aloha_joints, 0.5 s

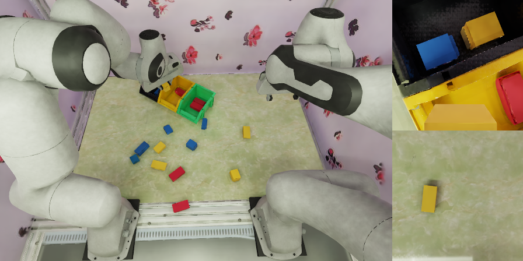R joints 0 -38 1 -158 -1 119 44, 327 -305 316, -2 -3 -100, 4 -100 3, 78. L joints -13 21 -4 -126 -1 153 -4, 553 131 136, 9 -6 -99, 53 -84 10, 31. Camera -115 1 851, 51 -1 -86, -2 -100 0
[-0.226, 0.371, -0.076, -2.194, -0.019, 2.671, -0.062, 0.39, 0.001, -0.668, 0.019, -2.760, -0.020, 2.074, 0.775, 1.00]

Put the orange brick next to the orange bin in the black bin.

[-0.185, 0.550, -0.021, -1.911, -0.097, 2.599, -0.194, 0.14, 0.001, -0.668, 0.019, -2.760, -0.020, 2.074, 0.775, 1.00]
